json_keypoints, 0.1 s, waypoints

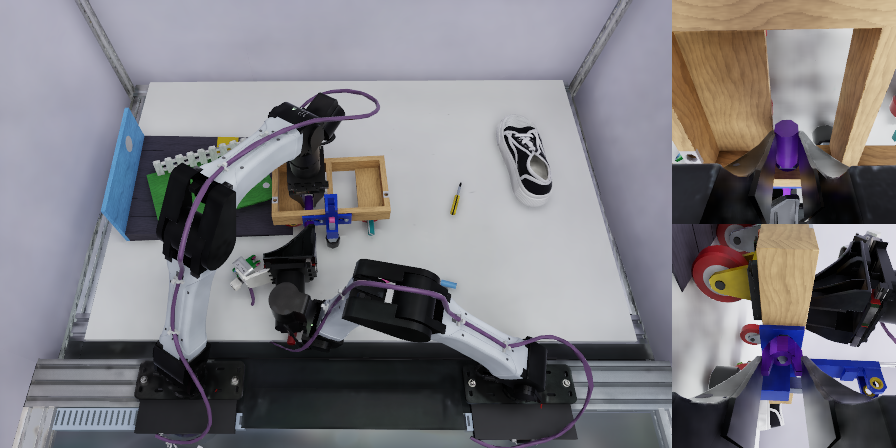R 280 92 72, 100 5 0, 0 3 100, 31. L 360 93 82, 21 2 -98, 6 -100 -1, 18. Camera -181 12 955, 48 2 -88, 1 -100 -2
{"right": {"points": [160.0, 85.0, 72.4, 279.8, 90.9, 46.8, 279.7, 92.2, 98.2]}, "left": {"points": [335.4, 90.3, 199.6, 361.5, 74.0, 82.1, 359.1, 111.6, 82.4]}}

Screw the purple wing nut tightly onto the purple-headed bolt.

{"right": {"points": [164.0, 84.2, 73.8, 283.7, 93.9, 54.8, 283.8, 89.2, 94.1]}, "left": {"points": [331.2, 89.5, 200.3, 352.9, 81.4, 82.0, 351.7, 104.0, 82.4]}}
